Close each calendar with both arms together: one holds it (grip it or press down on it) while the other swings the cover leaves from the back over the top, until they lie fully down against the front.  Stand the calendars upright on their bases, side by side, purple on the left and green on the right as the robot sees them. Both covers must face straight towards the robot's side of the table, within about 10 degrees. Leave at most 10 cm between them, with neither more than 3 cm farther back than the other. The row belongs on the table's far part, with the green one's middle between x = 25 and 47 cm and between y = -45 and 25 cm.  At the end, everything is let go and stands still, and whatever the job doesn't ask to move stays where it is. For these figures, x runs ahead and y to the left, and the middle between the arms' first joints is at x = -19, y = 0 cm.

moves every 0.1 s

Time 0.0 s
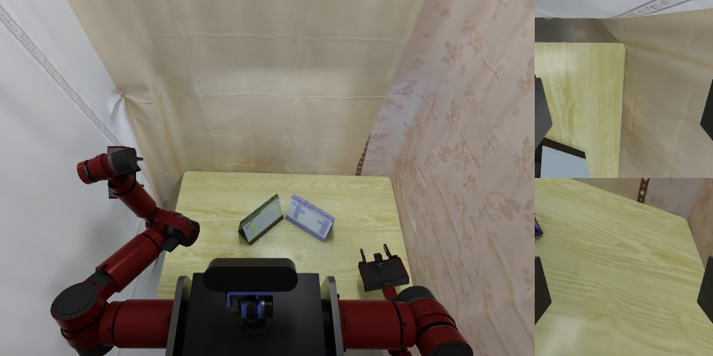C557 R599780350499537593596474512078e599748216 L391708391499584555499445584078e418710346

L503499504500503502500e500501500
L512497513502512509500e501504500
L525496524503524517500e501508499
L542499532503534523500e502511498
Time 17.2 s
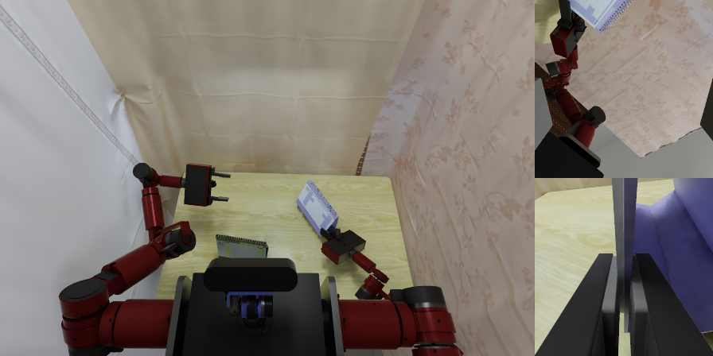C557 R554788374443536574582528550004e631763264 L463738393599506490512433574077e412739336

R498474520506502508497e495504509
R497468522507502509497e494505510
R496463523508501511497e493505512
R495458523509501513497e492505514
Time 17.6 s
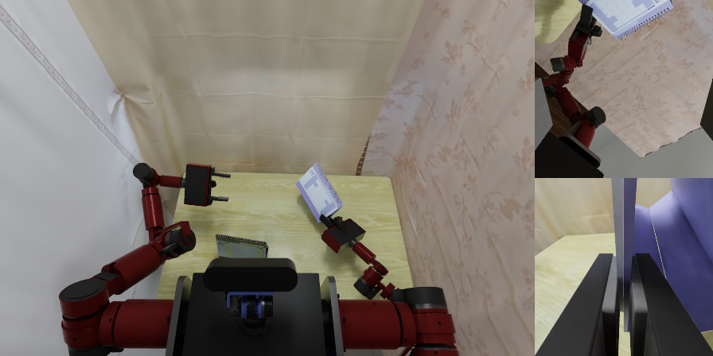C557 R552773383440517578578536551004e629765269 L463738393599506490512433574077e412739336

R495455522509500513497e491506515
R492452519510497514497e491505518
R490449515510496514497e490505519
R489450511509494514497e489505520
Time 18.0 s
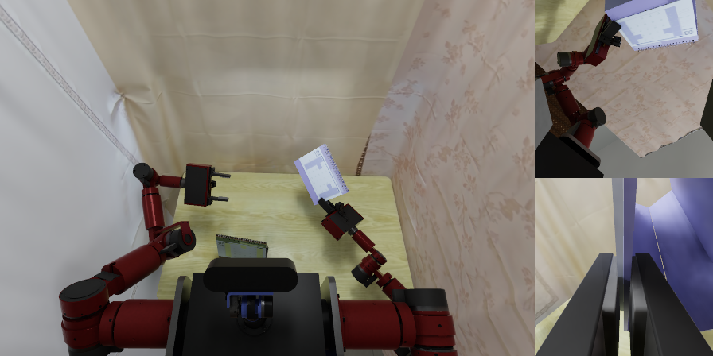C557 R549755390436496577568543559004e625767275 L463738393599506490512433574077e412739336

R486450507508491514497e487505521
R485454503507489512497e486504523
R483456499507487511497e486503524
R481460495505486510497e486501524
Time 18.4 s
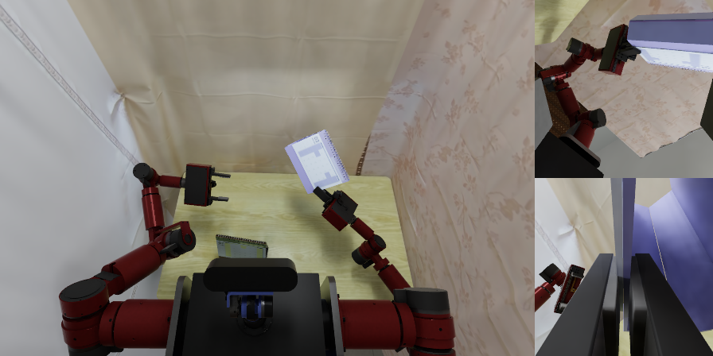C557 R541732390425472560543548576004e619768286 L463738393599506490512433574077e412739336

R479465491503484508497e486500524
R478471488501482506497e486499525
R477477486499481504497e485498525
R477483485498481501497e485497525
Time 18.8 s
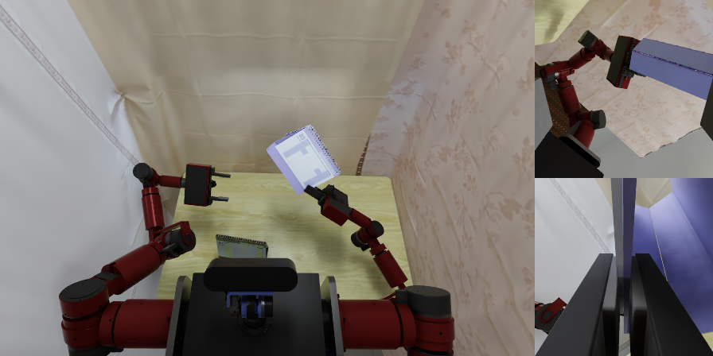C557 R530721383413466537515551584004e613768297 L463738393599506490512433574077e412739336

R478488484496481499497e485495525
R478493484494481497497e485494524
R479498484493482495497e485493524
R481502484491483493497e486492523
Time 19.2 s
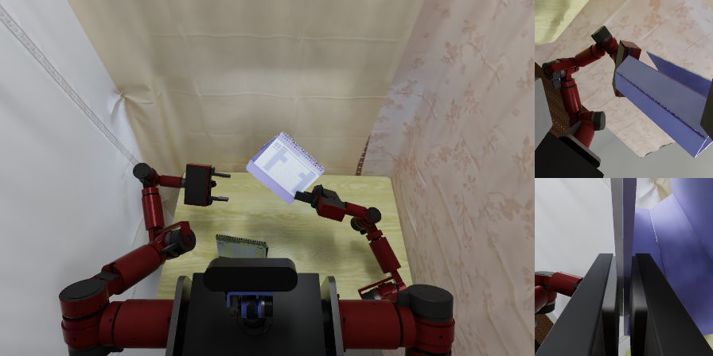C557 R521720375404475512494561579004e607765307 L463738393599506490512433574077e412739336

R483505485490483492497e486491522
R485507486490484491497e486490522
R487510487489486489497e487490520
R490511488489488488497e488490518
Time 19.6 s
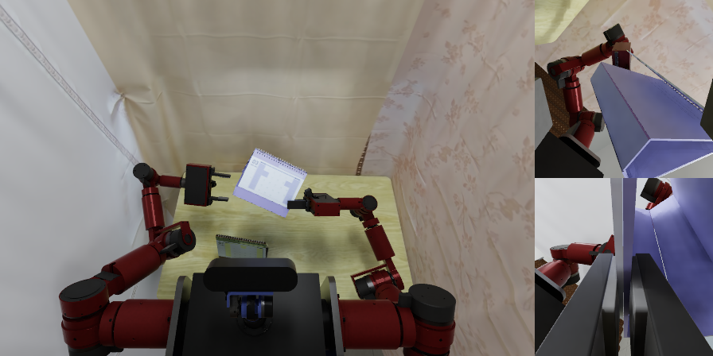C557 R514725368401491492488575564004e601761316 L463738393599506490512433574077e412739336

R492510489489489488497e488490516
R494510490489491489497e489491515
R496509491490492489497e490491512
R497509492491493489497e491491512
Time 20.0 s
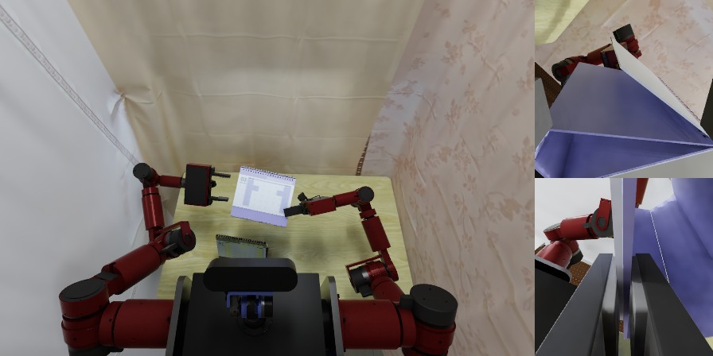C557 R512730364402505479494586550004e597758322 L463738393599506490512433574077e412739336

R498507494492495491497e492492510
R499506494493496492497e494494508
R499505495494496493497e495495506
R500503497496497496497e496496505
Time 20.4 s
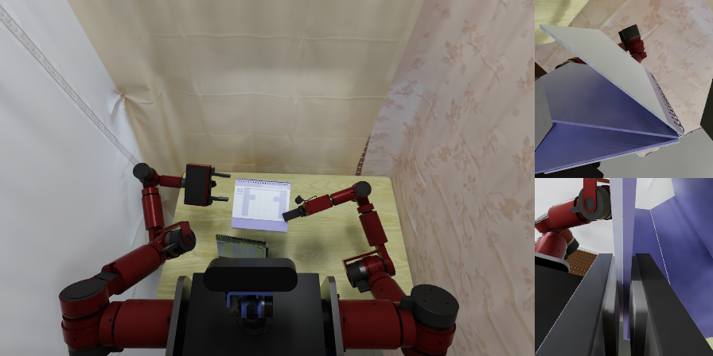C557 R512734361406515470503592539004e594755325 L463738393599506490512433574077e412739336

R500501499499499498497e498498502
Re499500501
hold
hold
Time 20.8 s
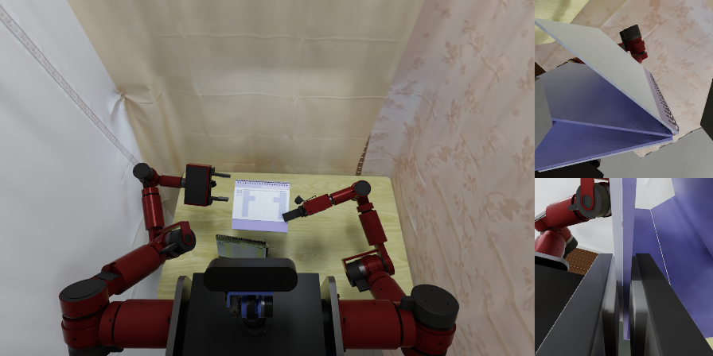C557 R512734360406516469504592539004e594754326 L463738393599506490512433574077e412739336

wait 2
L505501499
L511501498
L514501498
L513501498
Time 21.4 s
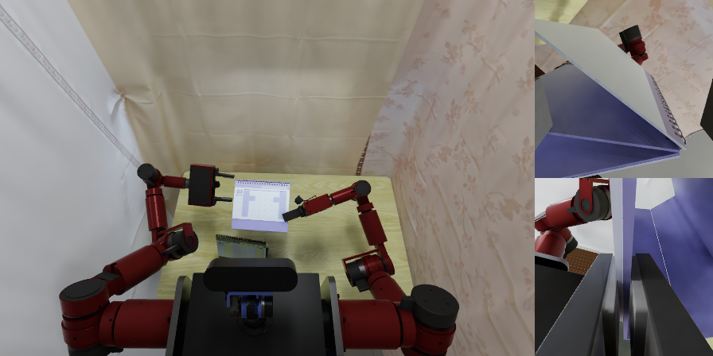C557 R512734360406516469504592539004e594754326 L467739393599506491511433574077e414739335

L512501498
L513500498
L514500498
L513500498
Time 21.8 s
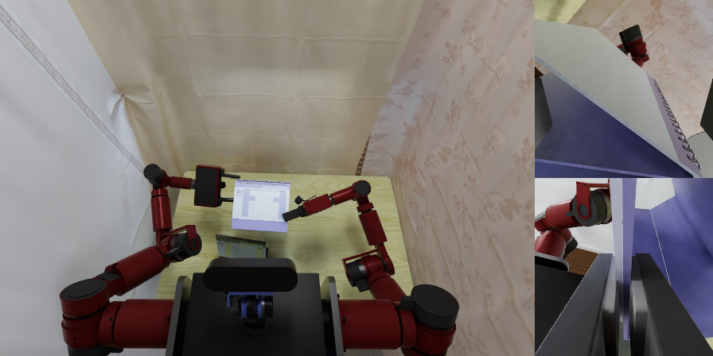C557 R512734360406516469504592539004e594754326 L473739392599506491511433574077e417739334

L512499500501500500500
L512499501502499500500e501504497
L507498505508499500495e495504501
L502499510514500501495
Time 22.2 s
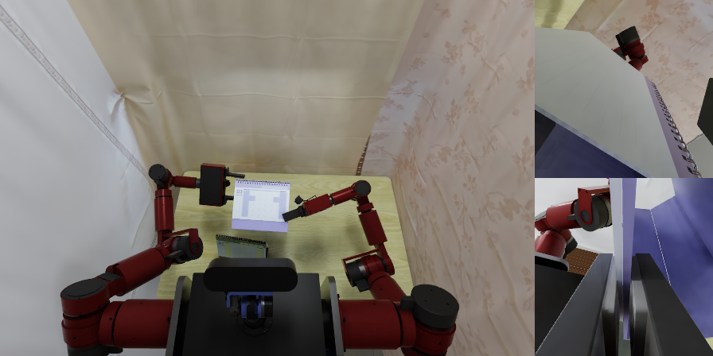C557 R512734360406516469504592539004e594754326 L476738394599507492511427567074e417740334

L500497512515499501492
L500496512515499501492
L501496512516499501492
L501495512516498501492
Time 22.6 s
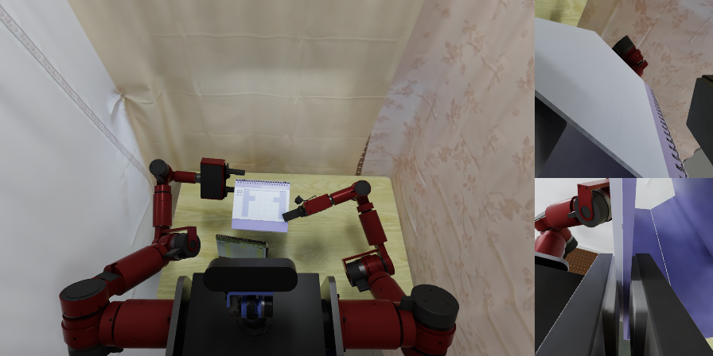C557 R512734360406516469504592539004e594754326 L477736400599510496510413547061e415738336

L501493511515498500492
L501492510515498500492
L501492509515498500492
L501491508515498500492e495502501
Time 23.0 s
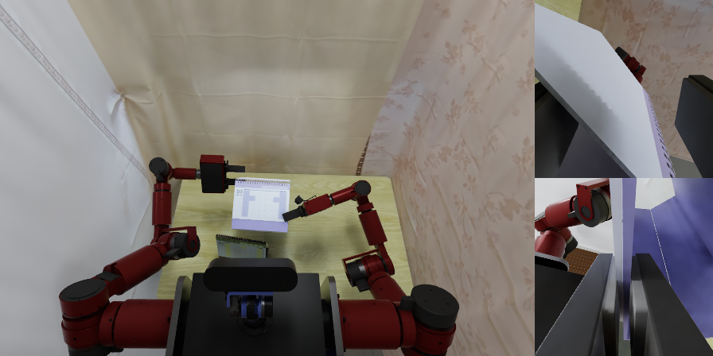C557 R512734360406516469504592539004e594754326 L477733404600510502509404526049e414737337

L500490508515498499492e495503500
L500491507515498499492
L500489506515497499492
L501489505515497499492
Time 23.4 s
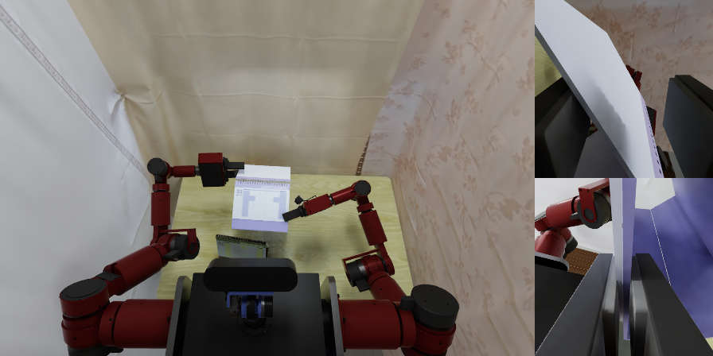C557 R512734360406516469504592539004e594754326 L477728407599507508506400502036e414738336

L501489503515498498493
L501488502515498497500
L500488502515498497500
L500487500515499498500
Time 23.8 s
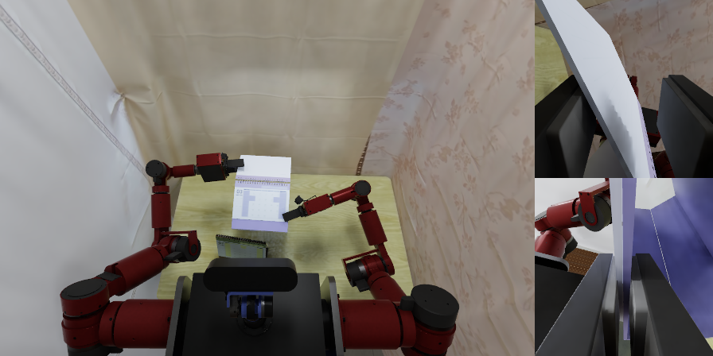C557 R512734360406516469504592539004e594754326 L477722408599500512503402479031e414739335

L500487499515500498495
L501487498515501497495e493503501
L500488498515500497500e492504501
L499490497515500498500
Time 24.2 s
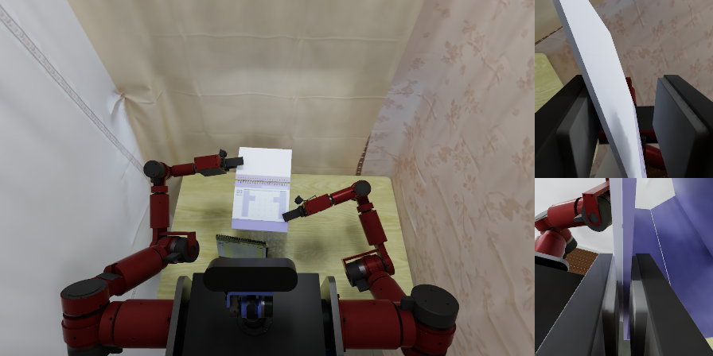C557 R512734360406516469504592539004e594754326 L477717407599493511498410456027e413740336

L499489495515501497500
L499489494515501497500
L499490493515501498495
L499490492515501498495
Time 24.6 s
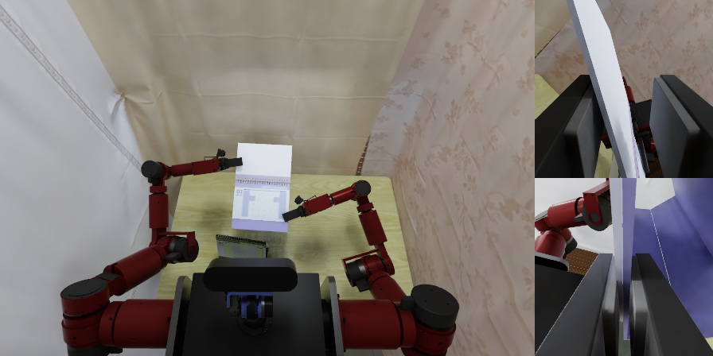C557 R512734360406516469504592539004e594754326 L477712405599487507494423436023e412740336

L499490492515501497500
L500491491515501497500
L499492490515501498500
L499493489515501498500
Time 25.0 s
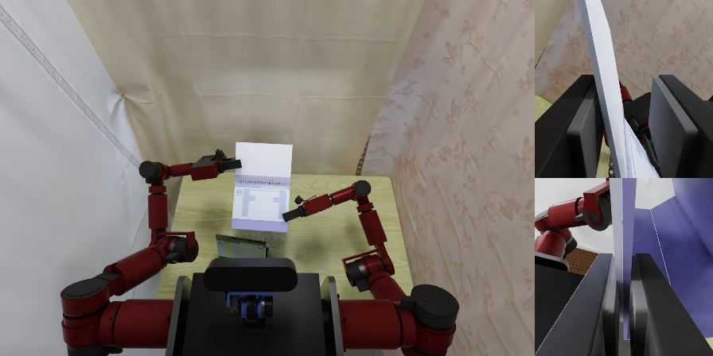C557 R512734360406516469504592539004e594754326 L477708400598482501490441420023e412741336

L499494489515501498505
L499495488515501498505
L499496488515501499500
L499497487515502499500
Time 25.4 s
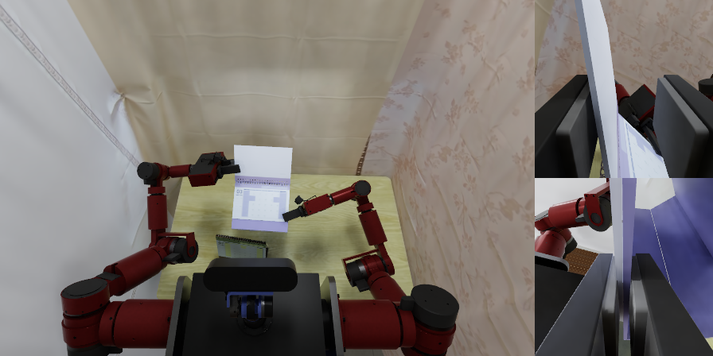C557 R512734360406516469504592539004e594754326 L476706396598480496488460409027e412741335

L499499487515502498505
L499500487515501498505
L499501487515501499500
L499501487515502499500
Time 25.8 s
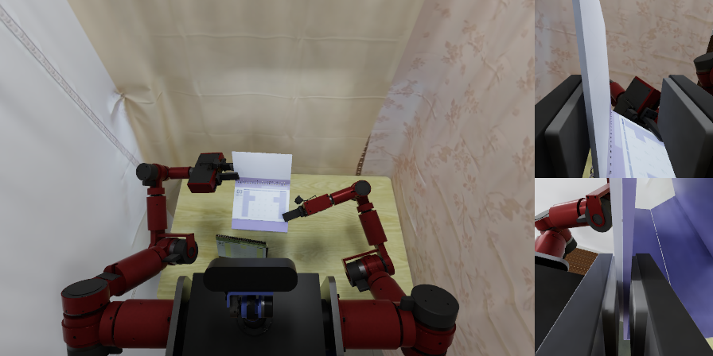C557 R512734360406516469504592539004e594754326 L476705389597479487484486402032e411742335

L499503487515502499505
L499504487515501500505
L499505487515501500500
L499506488515502499500
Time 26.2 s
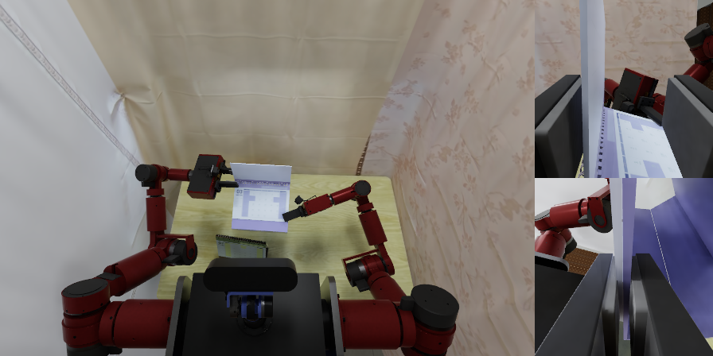C557 R512734360406516469504592539004e594754326 L475707383596482480482510402037e410743335

L499504493508501500500
L499505494508500500506
L499507490514501499506
L500505493508501500500
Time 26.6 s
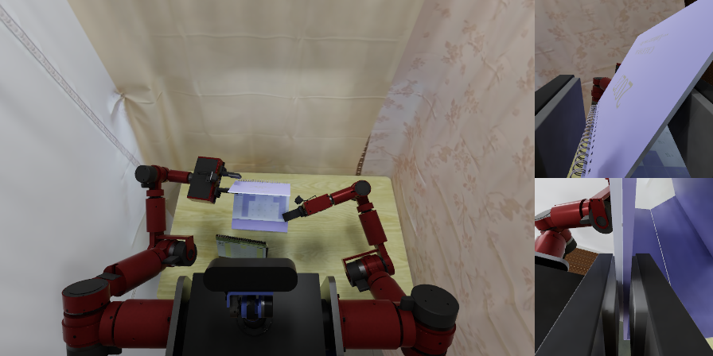C557 R512734360406516469504592539004e594754326 L475709380596485477481525405042e410744334

L500506494508500500500
L499509491513501500500
L499506494508501500500
L500506495509500500507
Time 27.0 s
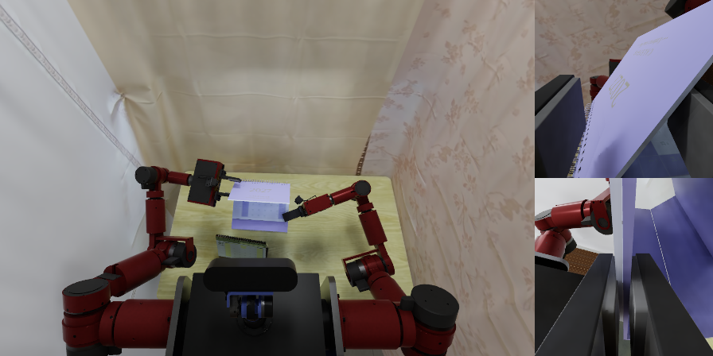C557 R512734360406516469504592539004e594754326 L475712377596488474480539410045e409745334

L500510493513500500507
L499507495508501500500
L499508496509501500500
L500512495513500500500
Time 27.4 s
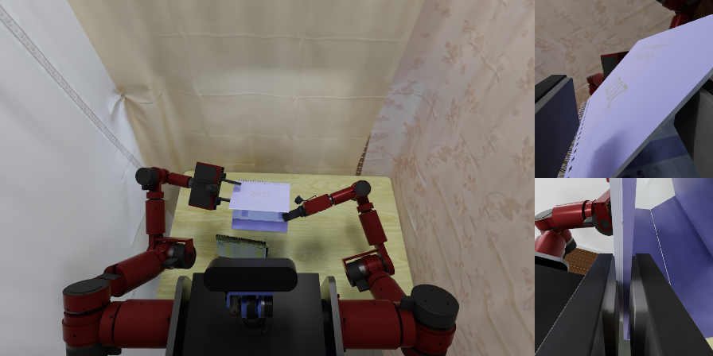C557 R512734360406516469504592539004e594754326 L474716374596493471480554418049e408746333

L500508496508500501500
L500508497508500501509
L500512496513500500509
L500510497509500500500
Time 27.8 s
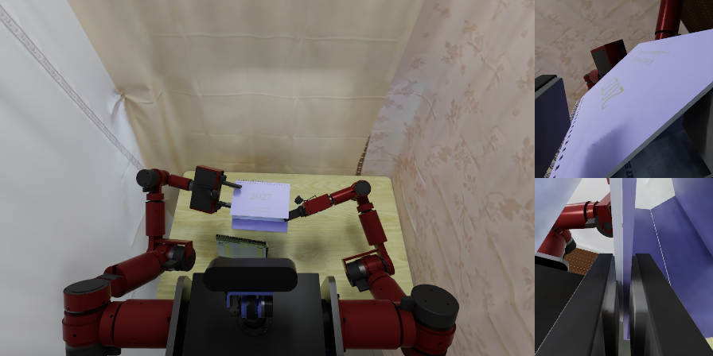C557 R512734360406516469504592539004e594754326 L474720373596498471479566428058e408747332

L499506494503502501500
L499505488501504502500
L499505487500505502500
L499504491500503501500
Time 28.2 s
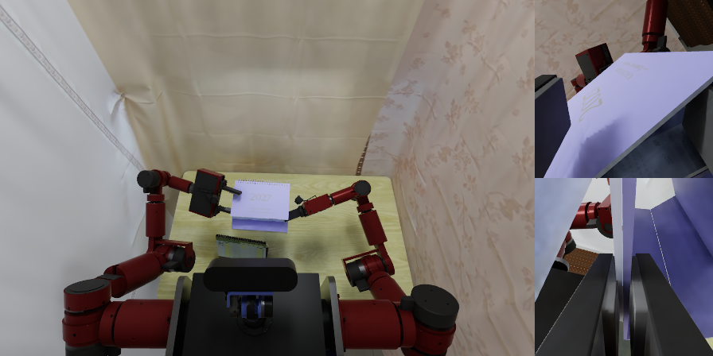C557 R512734360406516469504592539004e594754326 L474722369594500466474567430058e408748332

L497504492500503501500
L494505490500504502500
L493505489500504502500
L496504492500503501500
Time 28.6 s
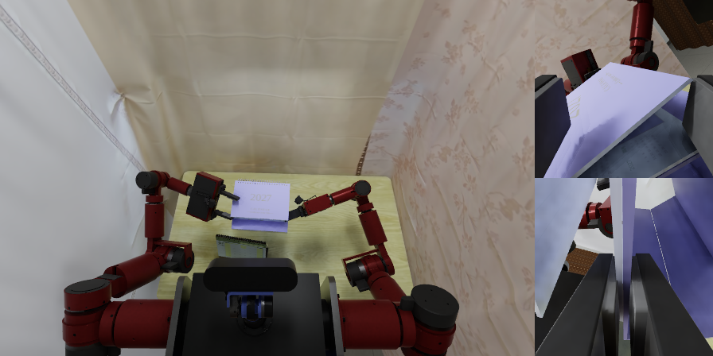C557 R512734360406516469504592539004e594754326 L472724364592503460469566432058e406748332

L493502497500503501500
L488500499500504502500
L487500500500503502500
L488500499500503501500
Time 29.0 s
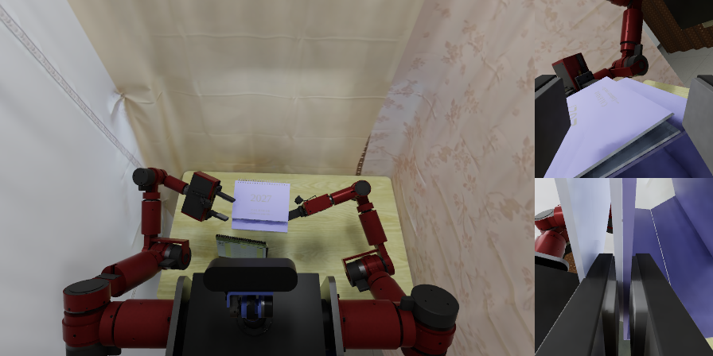C557 R512734360406516469504592539004e594754326 L468725364590505456464565433058e404747333

L493500500
L493496501500502501500
L491492501500503502500
L490490501501504502500
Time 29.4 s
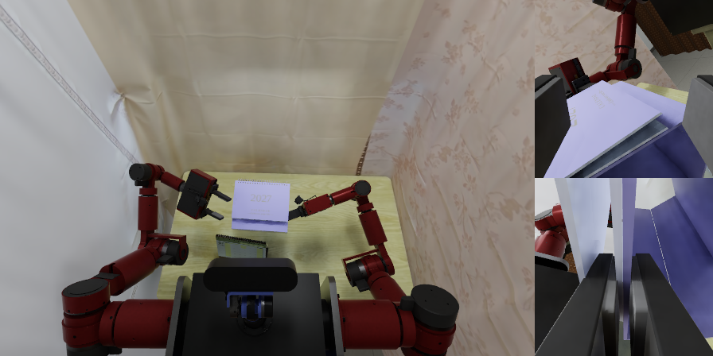C557 R512734360406516469504592539004e594754326 L464723364588506452460564435058e401744336

L491492501501503501500
L494491501500503501500
L495489500500504502500
L495487501501504502500
